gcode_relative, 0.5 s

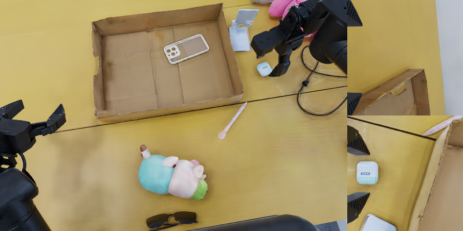R 539 -359 35, 1 0 -100, 96 27 1, 70. L 480 331 126, 78 -24 -58, -28 -96 1, 108. Camera 154 25 769, 33 -6 -94, -17 -99 0

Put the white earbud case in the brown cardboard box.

T1 G91 G1 X0.2 Y-0.5 Z-16.8 A-0.3 B-0.1 C-0.1 S29.4
